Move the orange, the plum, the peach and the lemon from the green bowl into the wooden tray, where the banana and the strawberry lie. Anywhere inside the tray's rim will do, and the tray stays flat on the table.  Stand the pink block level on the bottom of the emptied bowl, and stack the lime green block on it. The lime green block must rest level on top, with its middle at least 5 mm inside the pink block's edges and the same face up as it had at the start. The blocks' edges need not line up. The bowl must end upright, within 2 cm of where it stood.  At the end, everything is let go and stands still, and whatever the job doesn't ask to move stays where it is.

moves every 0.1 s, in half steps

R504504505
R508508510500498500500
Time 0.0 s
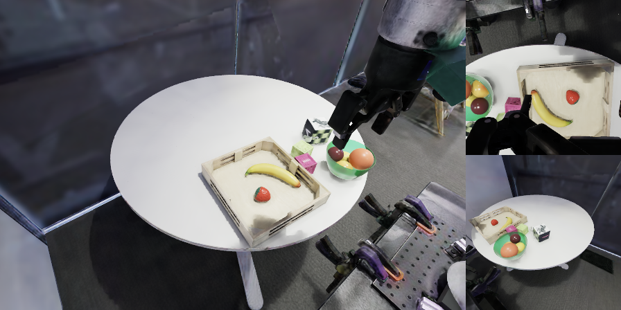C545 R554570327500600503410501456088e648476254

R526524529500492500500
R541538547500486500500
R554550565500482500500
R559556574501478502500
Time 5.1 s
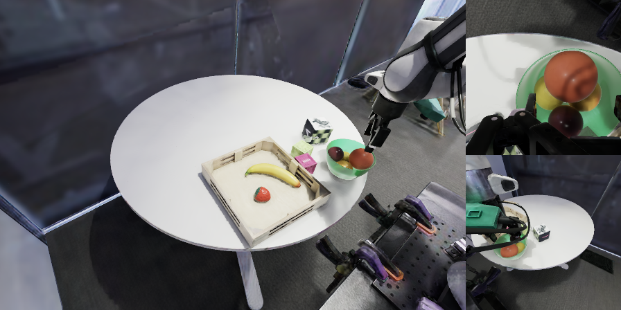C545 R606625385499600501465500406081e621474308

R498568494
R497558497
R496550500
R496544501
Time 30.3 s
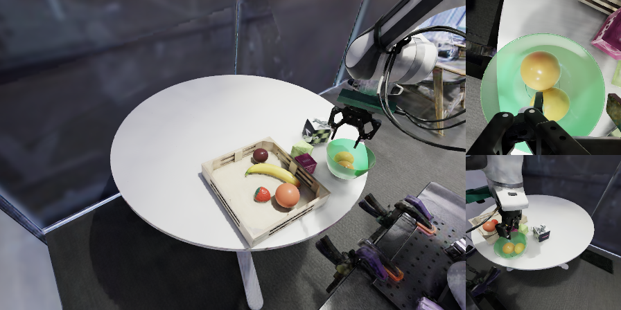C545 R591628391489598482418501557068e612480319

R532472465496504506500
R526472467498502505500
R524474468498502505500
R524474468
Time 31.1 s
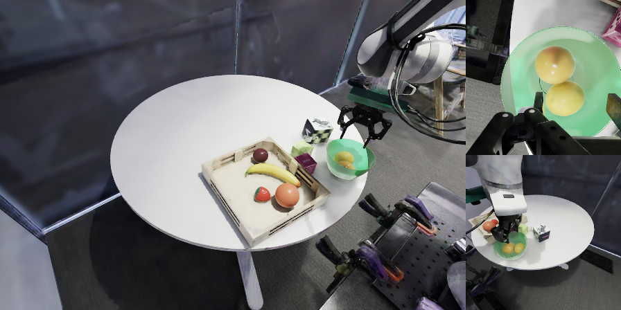C545 R597627390488598482420501560068e614479317

R510478471498496505500
R507478472498496505500
R507478472498496505500
R507478472498496505500
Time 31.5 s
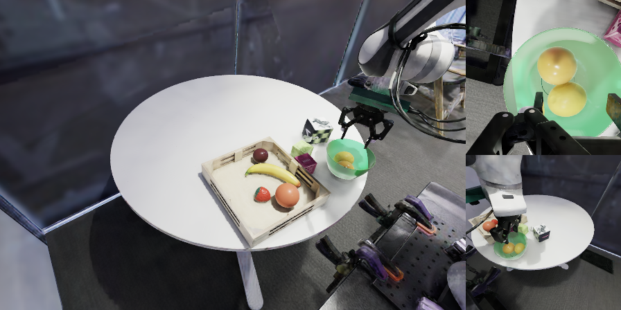C545 R598626389487597482420501560068e615478317

R506480476
R503484484
R501490491
R501496497
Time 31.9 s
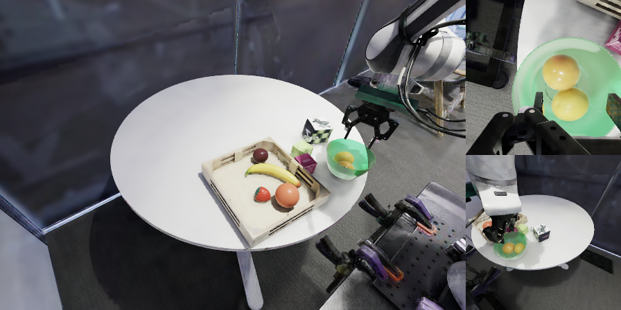C545 R598623386485597481419499559068e617476314

hold
R501506504
R502506506
R502506506
R502506506
R502506506
R500506506
R500506504
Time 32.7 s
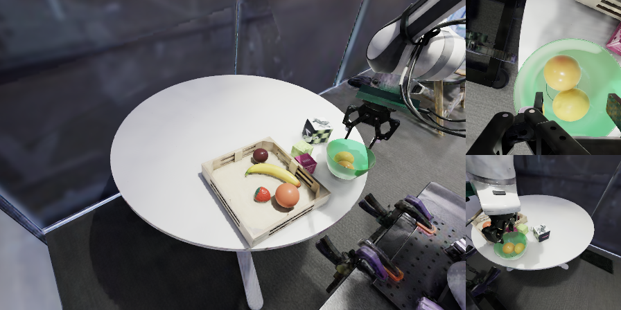C545 R598623385485597481419499559068e618476313

R500504506
R498504507
R498502507
R498500507
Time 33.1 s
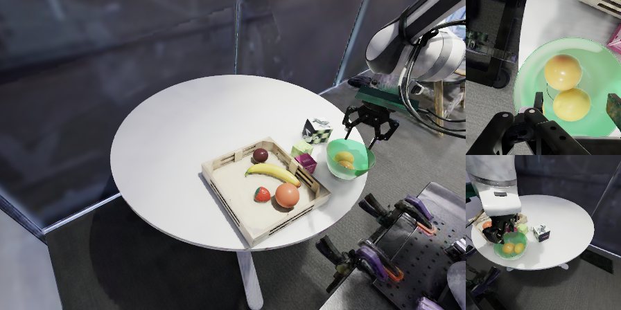C545 R598624386486597481419500559068e617477314

R498500505
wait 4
R497504497500498500500
R497510497
R493536494500480500500
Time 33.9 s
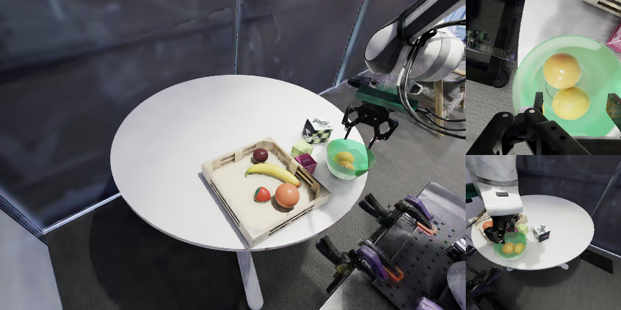C545 R598624386486597481419500558068e616477315

R489560493500464500500
R486584490500462500500
R486594492502468499500
R490580497503480501500
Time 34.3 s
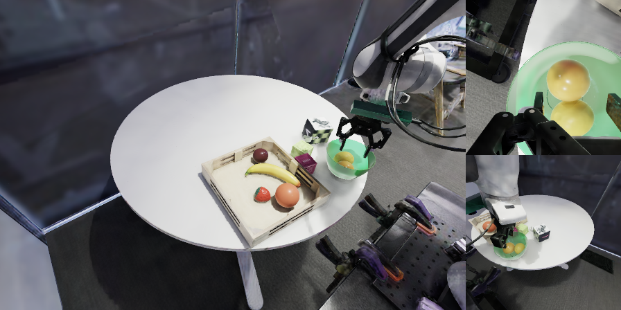C545 R597634383491597477410502544068e612481320

R493570498503488503500
R494558500503494503500
R492548501504498505500
R492542501504498505500
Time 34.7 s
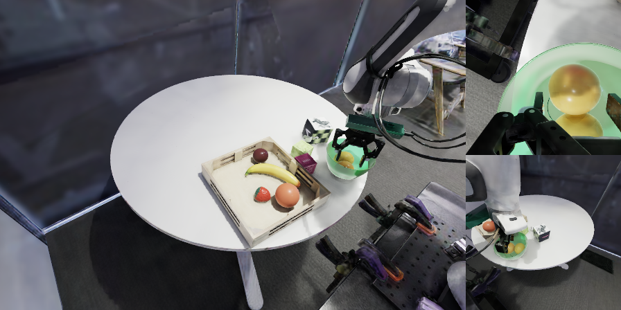C545 R596643382492597476409503541068e608485326

R492534503504500505500
R494528502506500504500
R494524502506500504500
R494522500506500504500
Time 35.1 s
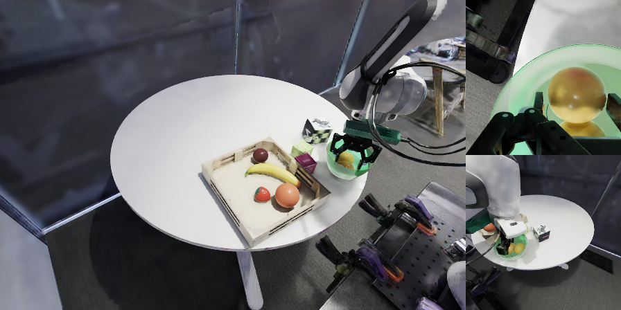C545 R596647381492597477409502541068e607487328

R496522500
R496522500
R497518499
R498514501
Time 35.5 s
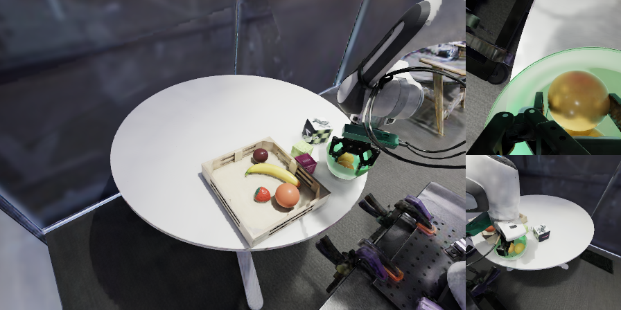C545 R596649380492597477409502541068e606489330

R499508503
R498504505
R498502505
R498502505
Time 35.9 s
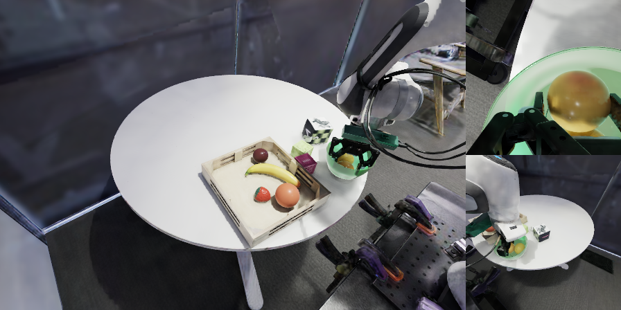C545 R595650380491597478409501541068e606489330

hold
hold
hold
R500500496
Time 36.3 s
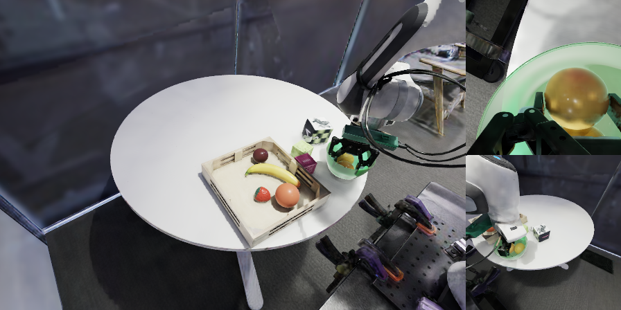C545 R595650381490597479409499541068e606489330

R500500496
R500498496
R501498497
hold
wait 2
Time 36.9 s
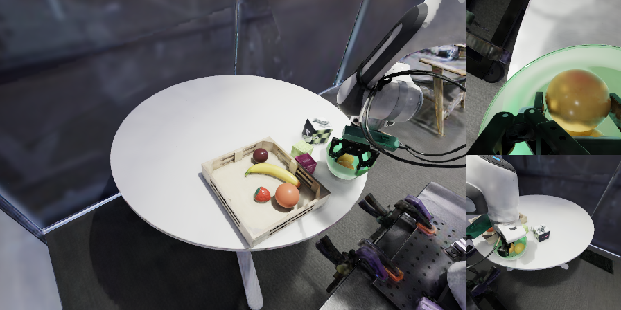C545 R595650381490597479409500541068e606489330

R500498500500500500460
R499498498500500500460
R500498500500500500460
R499498498500500500460
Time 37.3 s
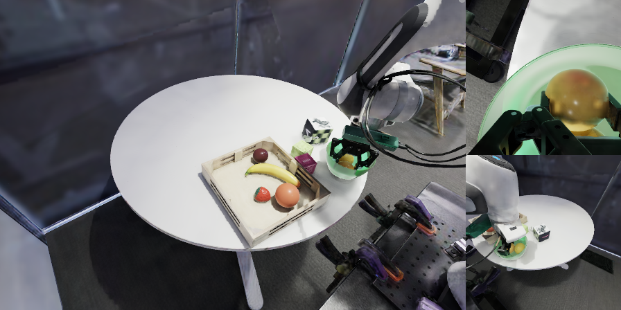C545 R595650381490597479409500541057e606489330

R501498497500500500460
R501500497500500500460
R501498497500500500460
hold
R501486497
R500474496
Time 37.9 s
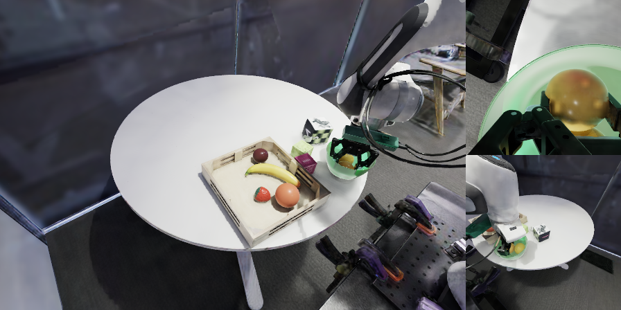C545 R595650381490597479409499541057e607489330

R500458496
R499446496
R495408491
R488374485
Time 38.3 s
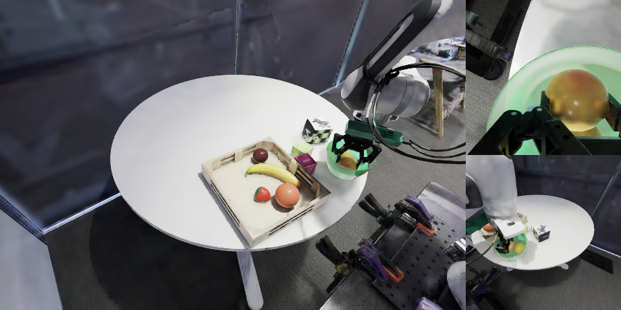C545 R595644381490598480409499541057e609485325

R469352473
R455340463
R442362453
R438390448
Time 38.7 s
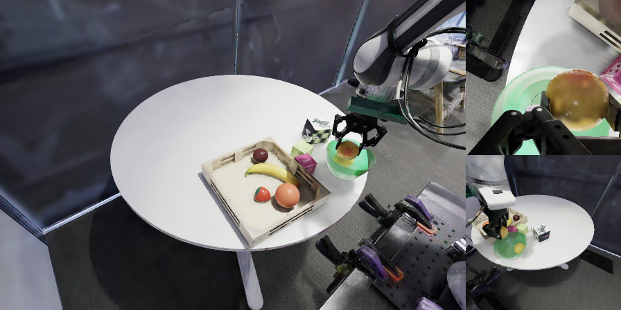C545 R588624379489597481409497540057e615476312

R434428443
R432456442496502495490
R426482444495500493490
R422496445495500493490
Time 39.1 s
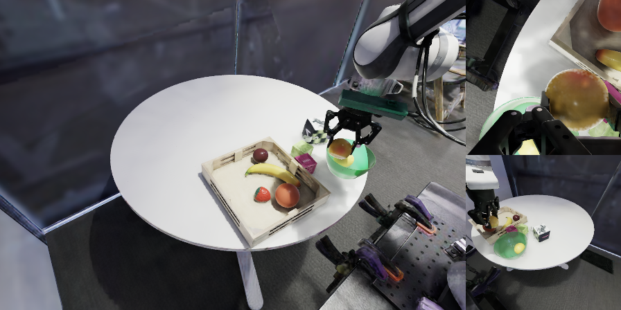C545 R576618371488597480408497540057e618473304

R422504450496502495490
R419510453496502495490
R416516458
R413522462
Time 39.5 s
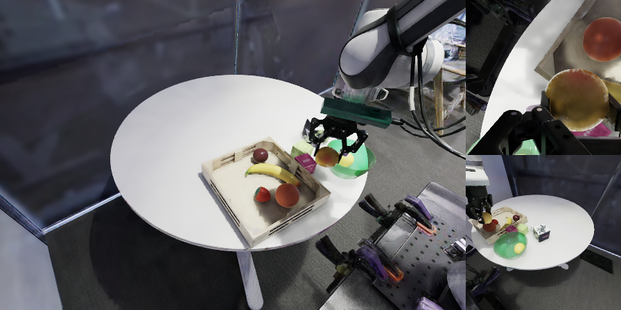C545 R564618363490597478408499539057e615473303

R412528464
R410532465
R409534467
R403534469
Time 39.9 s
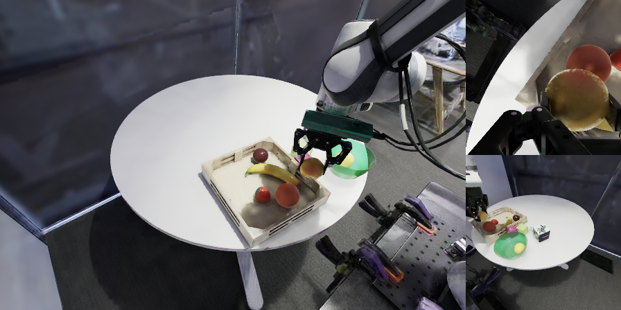C545 R553622355490597479408499539057e611474303

R400534471
R398534472
R398534472
R397534470
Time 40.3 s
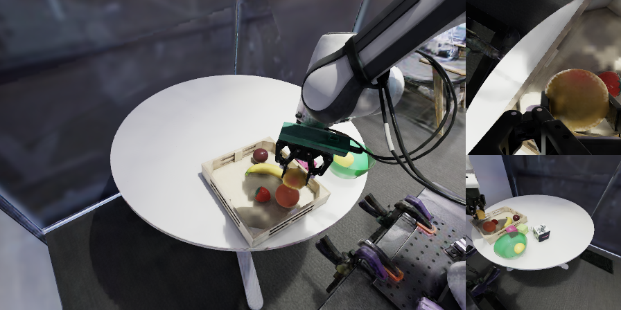C545 R541625349490597479408499539057e604476304

R397536470
R397540470
R397546470
R399550469
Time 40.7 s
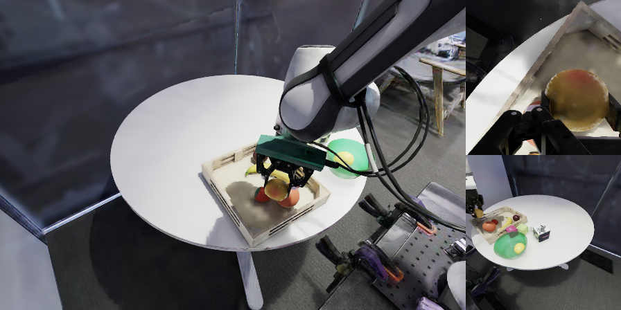C545 R529629342490597479408499539057e597480305

R407564474
R418574479
R438566489
R457566499
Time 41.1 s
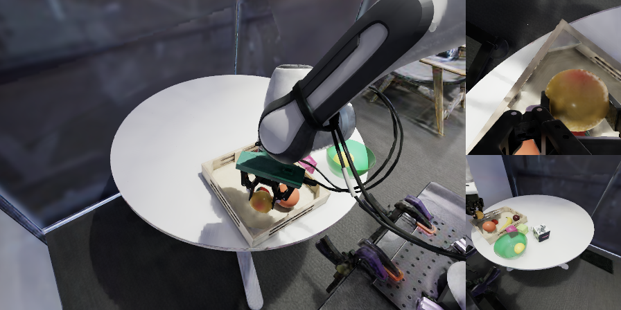C545 R520636338490597479408499539057e590485307

R470562505
R477556506
R479552506
R481544505
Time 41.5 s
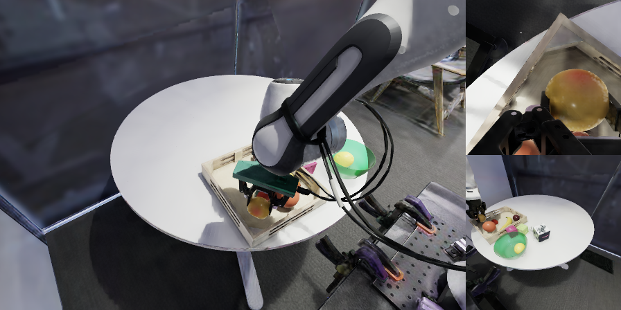C545 R520643338491597479409500540057e585489310

R481534505
R483528506
R483528506
R485528506
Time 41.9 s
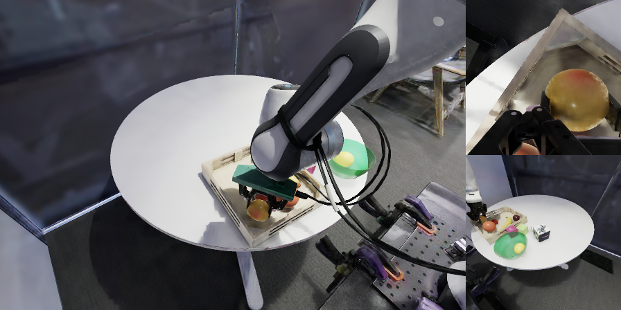C545 R520646338491597479409500541057e584490311

R487530505
R487530505
R485524506
R483520506
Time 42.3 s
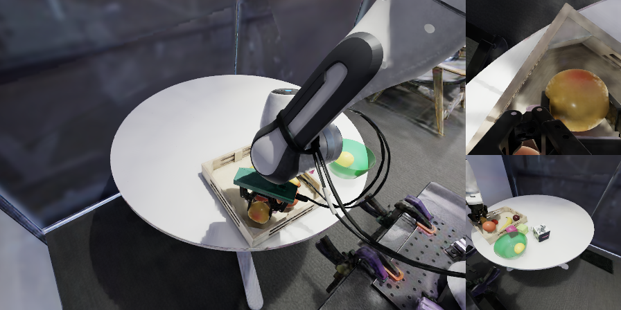C545 R520648338491597479409500541057e583491312

R483516506
R482512504
R482512504
R482512504
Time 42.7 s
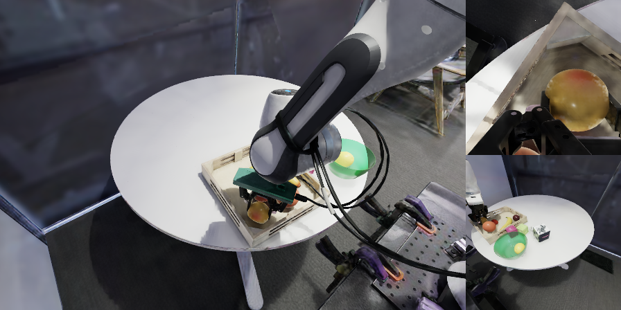C545 R520649339491597479409500541057e582492312

R484512504
R491510503
R496506501
hold
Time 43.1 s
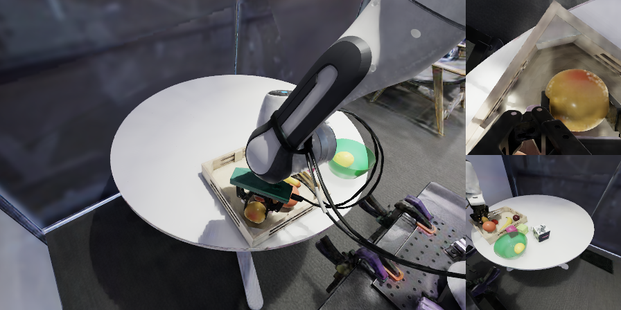C545 R518650339490597479409500541057e581493313

R503502497
R503502497
R503502497
R503502497
R503502497
R503502497
R503502497
R503502497
R503502497
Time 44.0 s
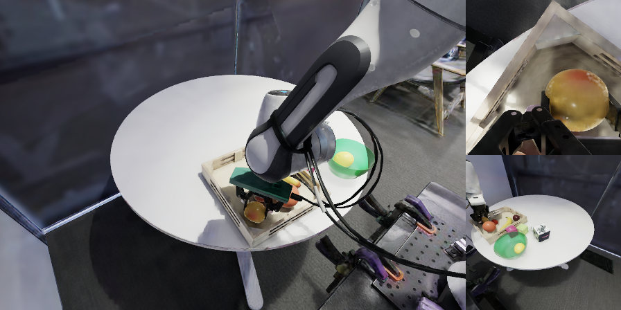C545 R518650339490597478409500541057e581493314

R503502497
R503502497500500500514
R503502497500500500511
R503502497500500500511
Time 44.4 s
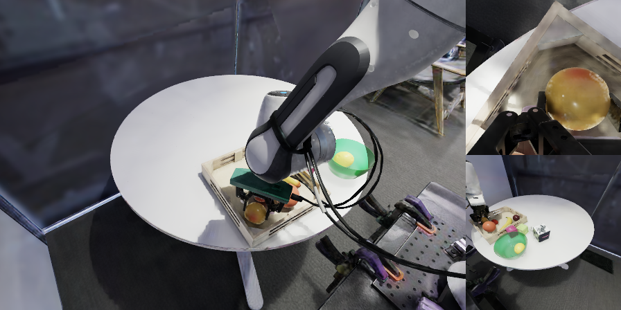C545 R518651339491597478409501541066e581494314

hold
R495478504
R491460505
R494446507
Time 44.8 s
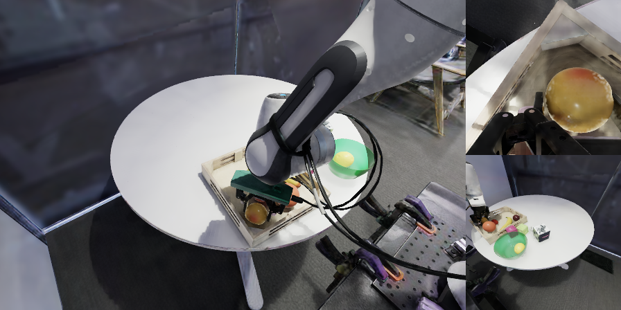C545 R518651339491597477409501541069e581494314

R497434503
R509412507
R521396511504500499500
R546390519508500497500
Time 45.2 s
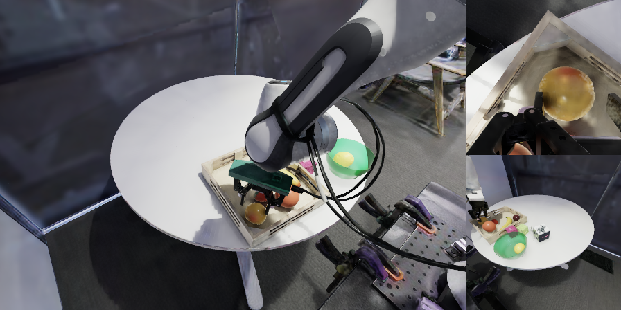C545 R517643340489597477408499540069e585490312

R565392525511498494500
R586408530514498493500
R597424532516498492500
R605444536518496491500
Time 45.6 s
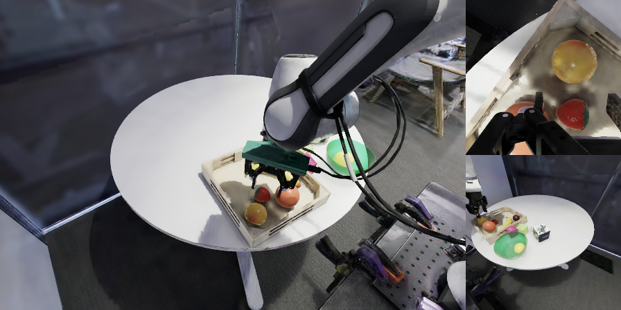C545 R526632346492598482407499538069e593483308

R607458537519496493500
R604466540519496493500
R601470544521496494500
R599472549524494495500
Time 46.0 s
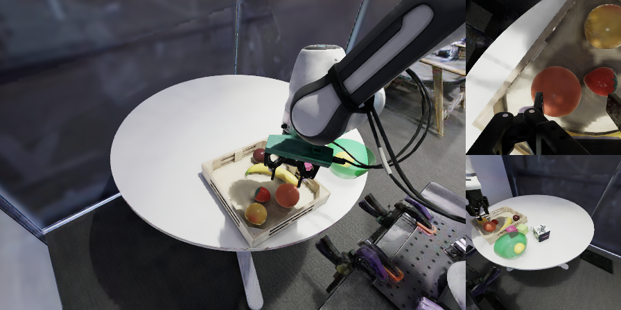C545 R539630353497599488406501535069e599479306

R599474549525494497500
R596474548525494497500
R596472548525494497500
R594472546525494497500
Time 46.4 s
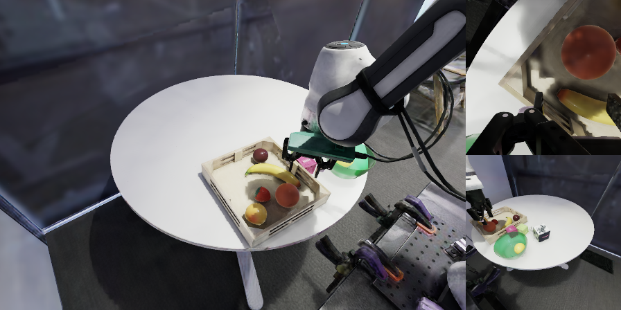C545 R553629361501600498405501531069e604477305

R591472545523494498500
R591472543523494500500
R588472542523494500500
R588474542522494501500
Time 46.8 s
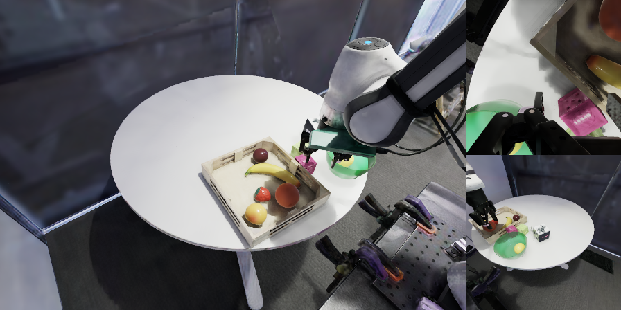C545 R567628369504600507404502527069e609475305

R585474541522494501500
R583474540520494501500
R581474540520494503500
R578474539518496504500
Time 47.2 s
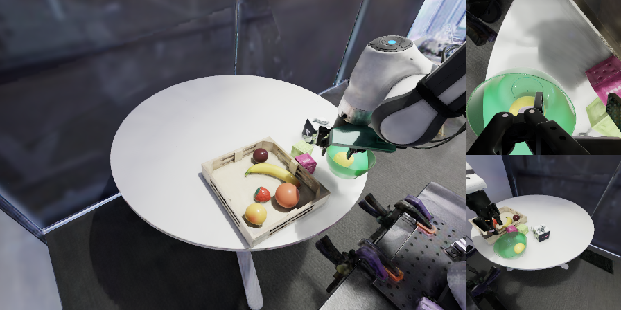C545 R581627377507599515403503523069e613474306

R573476535517496505500
R551478522513498506500
R538480516509498507500
R528480513507498508500
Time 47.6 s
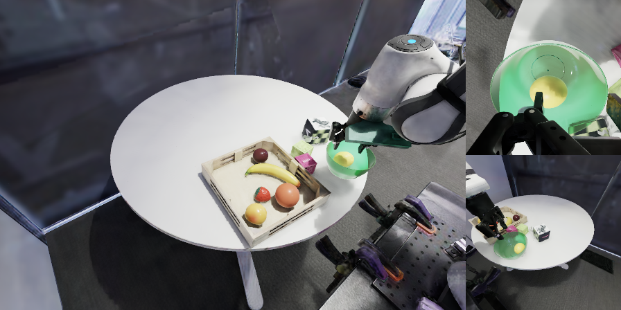C545 R591626383508598520403503523069e617474307

R526480512507498506500
R526480512507496506500
R522482509507496506500
R517482506507496506500
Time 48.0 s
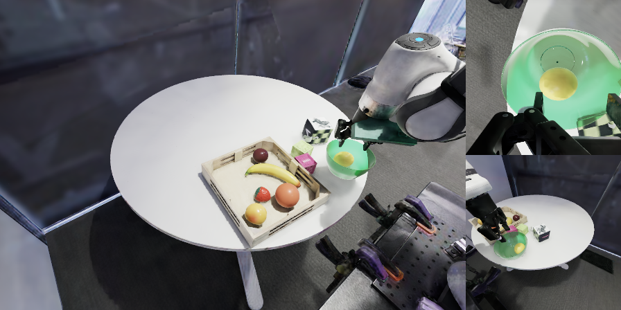C545 R595626385508598521403503523069e618474308

R513482506507496506500
R510482505507494506500
R510484505505494507500
R510484505505494507500
